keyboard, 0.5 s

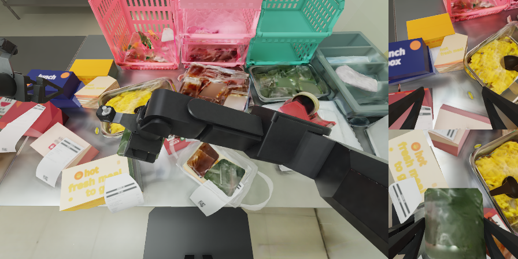R -144 380 177, -51 86 4, 9 1 100, 83. L -446 351 343, 18 75 64, 96 0 -27, 85. Base. Camera 549, 0 87 49, 100 0 0

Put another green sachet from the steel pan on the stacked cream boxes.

R> a69 f10 s45 i1 q11 l2 x3 B 0 0 0.1
